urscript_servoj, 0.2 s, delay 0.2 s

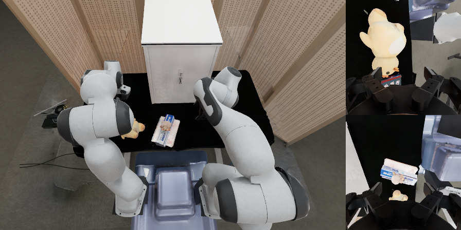R joints -11 -33 18 -148 33 112 32, 362 -118 306, -2 35 -94, -100 -6 0, 85. L joints -35 5 46 -127 5 102 57, 390 358 195, -50 4 -87, -87 1 50, 85. Camera -146 19 1122, 51 -1 -86, 2 -100 2
servoj([-0.2001, -0.5815, 0.3190, -2.5752, 0.5704, 1.9568, 0.5579]) # right
rq_move(0) # right
servoj([-0.6100, 0.0910, 0.8093, -2.2107, 0.0831, 1.7727, 0.9880]) # left
rq_move(0) # left

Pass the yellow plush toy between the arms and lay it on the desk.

servoj([-0.2001, -0.5827, 0.3190, -2.5752, 0.5704, 1.9568, 0.5579]) # right
rq_move(1) # right
servoj([-0.6097, 0.1026, 0.8087, -2.2071, 0.0784, 1.7743, 0.9924]) # left
